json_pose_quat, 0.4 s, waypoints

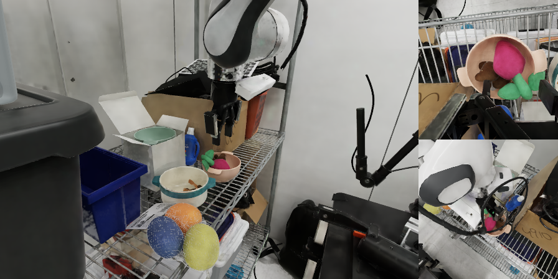R 649 -186 138, 6 -12 -99, 2 99 -12, 60. Camera 347 328 365, 52 -77 -37, -82 -57 3
{"arm": {"position": [0.649, -0.186, 0.138], "rotation": [0.029, 0.008, 0.998, -0.059], "gripper": 0.060}}

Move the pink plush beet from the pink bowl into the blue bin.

{"arm": {"position": [0.648, -0.194, 0.056], "rotation": [0.035, 0.009, 0.998, -0.053]}}
